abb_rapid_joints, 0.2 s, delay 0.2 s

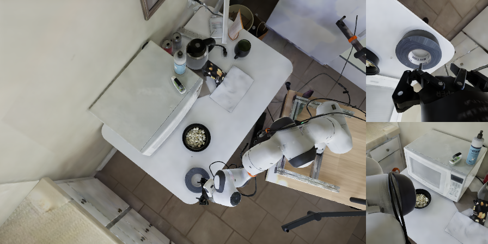R joints 32 48 15 -100 -78 156 97, 499 512 83, 47 11 -88, -23 97 0, 88. Camera 644 405 1620, 5 -17 -99, -95 -32 1
MoveAbsJ [31.7,48.4,15.2,-99.7,-78.4,155.6,96.7], vmax, fine, tool0;
g_MoveTo 88.0;

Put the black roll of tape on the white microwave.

MoveAbsJ [32.2,51.0,14.5,-97.4,-79.6,156.1,97.6], vmax, fine, tool0;
